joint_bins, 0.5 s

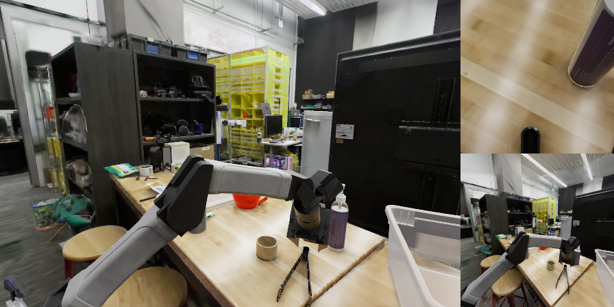R joints -36 141 129 -42 -27 -33, 507 -297 57, 68 7 -73, 11 -99 1, 53. Camera -112 -424 446, 83 52 -20, 53 -85 0

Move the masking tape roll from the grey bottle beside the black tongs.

130 136 135 130 129 129 184
